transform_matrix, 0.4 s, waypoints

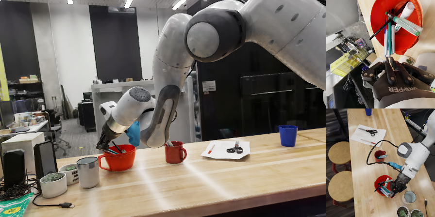R 793 211 116, 77 12 -62, -58 52 -62, 9. Camera -28 544 354, 76 -64 -12, -65 -76 -7
matrix: -0.248 -0.581 0.775 0.793 -0.845 0.521 0.120 0.211 -0.474 -0.625 -0.621 0.116; gripper: 0.009

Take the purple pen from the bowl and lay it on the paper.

matrix: -0.240 -0.592 0.769 0.778 -0.854 0.506 0.123 0.283 -0.462 -0.627 -0.627 0.215; gripper: 0.000
